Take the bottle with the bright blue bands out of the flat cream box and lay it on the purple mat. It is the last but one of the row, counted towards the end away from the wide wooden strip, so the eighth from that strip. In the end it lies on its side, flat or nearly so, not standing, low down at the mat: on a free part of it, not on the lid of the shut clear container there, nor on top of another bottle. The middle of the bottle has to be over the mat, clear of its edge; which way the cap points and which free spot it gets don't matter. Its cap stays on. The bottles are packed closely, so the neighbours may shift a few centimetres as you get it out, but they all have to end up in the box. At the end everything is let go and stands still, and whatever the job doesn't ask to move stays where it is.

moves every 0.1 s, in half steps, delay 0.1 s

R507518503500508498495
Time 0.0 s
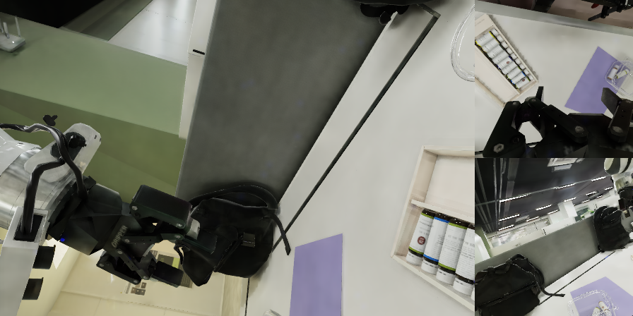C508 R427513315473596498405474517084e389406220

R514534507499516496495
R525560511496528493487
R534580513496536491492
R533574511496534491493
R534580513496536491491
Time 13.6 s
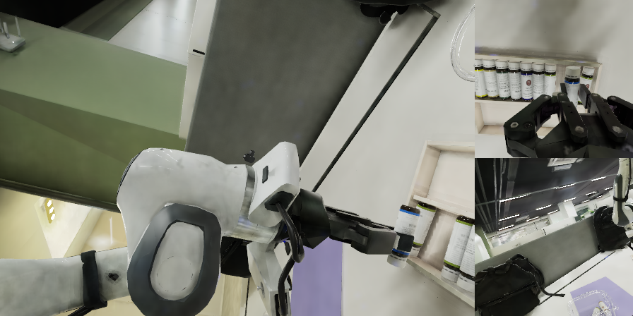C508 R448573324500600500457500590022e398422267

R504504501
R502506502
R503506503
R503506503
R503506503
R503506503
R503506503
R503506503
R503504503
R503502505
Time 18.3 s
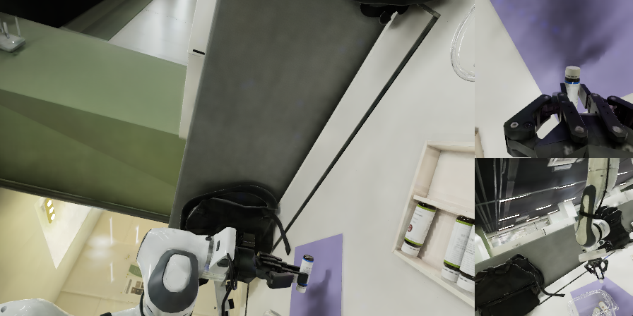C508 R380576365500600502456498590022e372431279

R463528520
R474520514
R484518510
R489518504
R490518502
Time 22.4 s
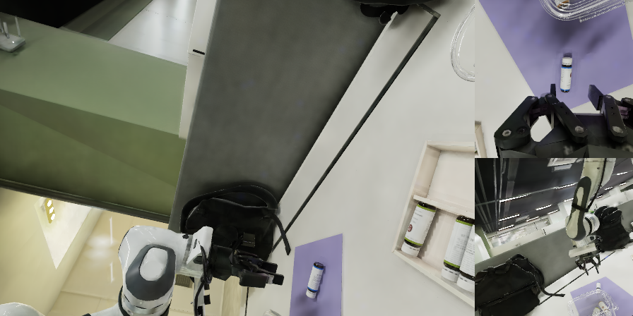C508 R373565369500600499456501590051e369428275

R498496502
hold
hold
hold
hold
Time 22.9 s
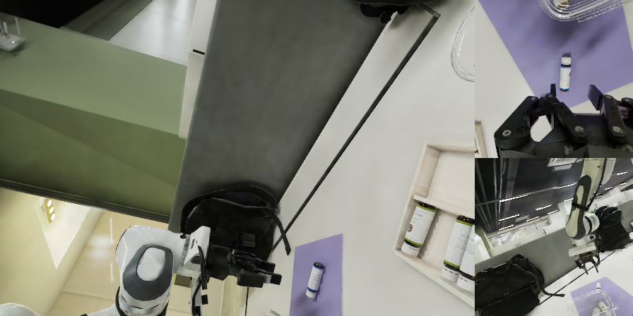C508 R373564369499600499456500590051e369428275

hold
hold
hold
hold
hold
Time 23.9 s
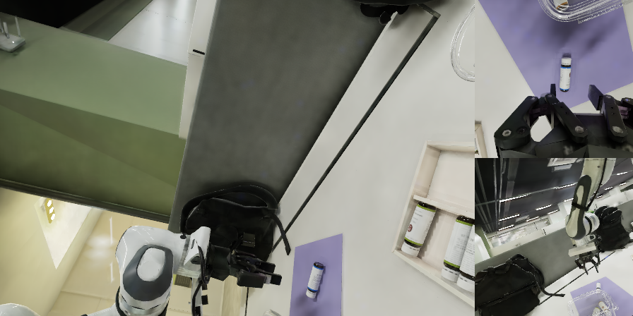C508 R373564369499600499456500590051e369428275

done
